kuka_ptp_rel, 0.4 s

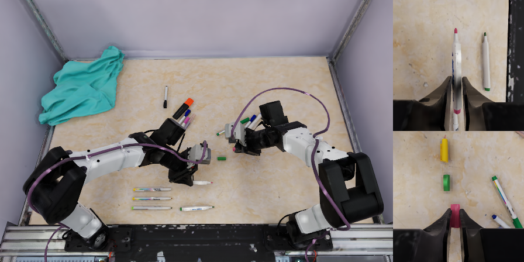R joints 15 83 45 -24 -42 -68, 276 -135 78, 14 75 -65, 98 -2 18, 11. L joints -44 91 51 -25 37 33, 170 17 71, -18 -68 -71, -97 2 23, 12. Camera -156 -26 969, 49 2 -87, 0 -100 -3

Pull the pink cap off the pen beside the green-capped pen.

R: PTP_REL {A1 9.99, A2 15.74, A3 15.21, A4 4.43, A5 2.65, A6 13.88}
R: GRIP(0.0)
L: PTP_REL {A1 -8.43, A2 -7.08, A3 -9.84, A4 9.60, A5 -9.15, A6 -4.32}
L: GRIP(0.0)
